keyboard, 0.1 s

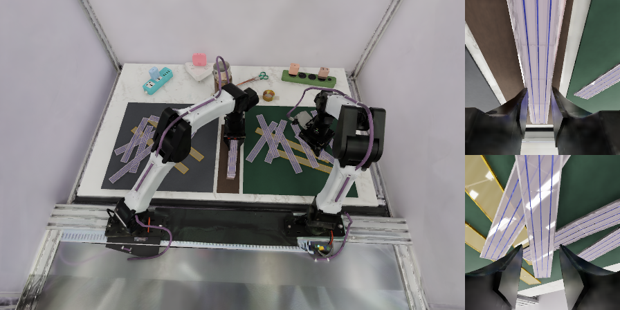R 337 846 498, 0 100 -2, 69 1 72, 44. L -2 834 506, -1 100 -2, 100 1 -7, 27. Camera 866, -1 87 49, 100 1 0

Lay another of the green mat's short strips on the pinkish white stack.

L> x6
